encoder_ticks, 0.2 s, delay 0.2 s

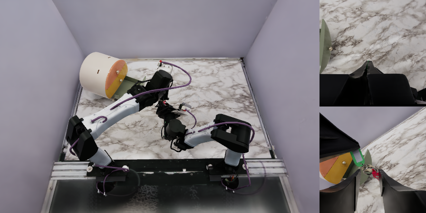R joints 68 103 40 73 68 28, 284 10 189, 100 -1 5, 2 -80 -61, 39. L joints -50 89 81 -31 -20 -23, 318 12 249, 74 -32 -59, -33 -94 9, 2. Camera -173 44 954, 50 -1 -87, -2 -100 0
2825,3221,2507,2877,2826,2371,39,1482,3063,2974,1693,1819,1792,2

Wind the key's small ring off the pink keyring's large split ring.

2822,3211,2508,2855,2825,2382,32,1482,3063,2974,1695,1819,1792,0
